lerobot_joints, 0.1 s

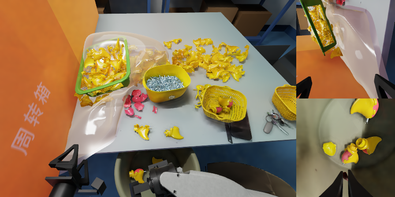R joints -37 -35 75 110 49 -54 89, 392 -32 -31, 5 -5 -100, 96 27 3, 7. L joints -29 -9 8 -126 -92 -12 25, 456 240 80, 95 -2 -32, -32 -1 -95, 89. Camera 360 26 537, 58 -2 -82, -1 -100 1
{"right_j1.pos": -37.1, "right_j2.pos": -35.4, "right_j3.pos": 74.5, "right_j4.pos": 110.0, "right_j5.pos": 49.0, "right_j6.pos": -53.9, "right_j7.pos": 89.1, "right_grip.pos": 8, "left_j1.pos": -28.7, "left_j2.pos": -9.3, "left_j3.pos": 8.1, "left_j4.pos": -126.3, "left_j5.pos": -92.1, "left_j6.pos": -12.2, "left_j7.pos": 25.1, "left_grip.pos": 99}

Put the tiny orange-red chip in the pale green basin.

{"right_j1.pos": -18.5, "right_j2.pos": -28.2, "right_j3.pos": 57.7, "right_j4.pos": 103.9, "right_j5.pos": 66.4, "right_j6.pos": -54.0, "right_j7.pos": 94.4, "right_grip.pos": 2, "left_j1.pos": -28.7, "left_j2.pos": -9.3, "left_j3.pos": 8.1, "left_j4.pos": -126.3, "left_j5.pos": -92.1, "left_j6.pos": -12.2, "left_j7.pos": 25.1, "left_grip.pos": 100}
